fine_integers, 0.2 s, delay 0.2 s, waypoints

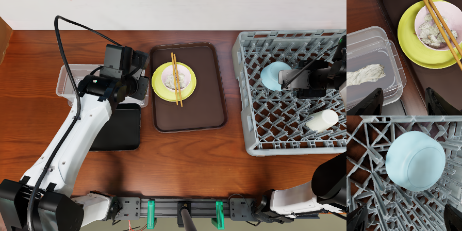R 405 -373 179, 45 2 -89, 89 3 45, 69. L 387 148 193, 54 -18 -82, -33 -94 0, 39. Camera 64 36 792, 33 1 -94, 1 -100 0
40472,-37304,17903,19304,19964,4809,6890,38674,14755,19261,28689,-4883,8994,3878

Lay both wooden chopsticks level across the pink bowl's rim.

40476,-37248,17893,19279,20016,4811,6998,37720,15599,20019,28103,-5816,9277,3966
